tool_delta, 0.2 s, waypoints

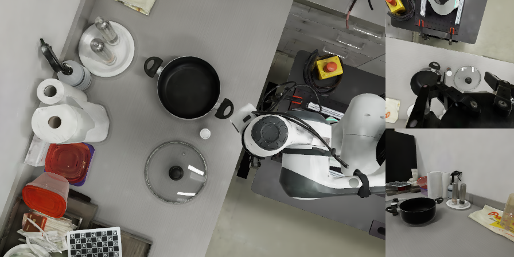R 179 1053 5, 9 99 -5, -12 -4 -99, 83. Camera 1487, 0 100 4, 100 0 0

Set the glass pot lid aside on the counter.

R451532497499500501500
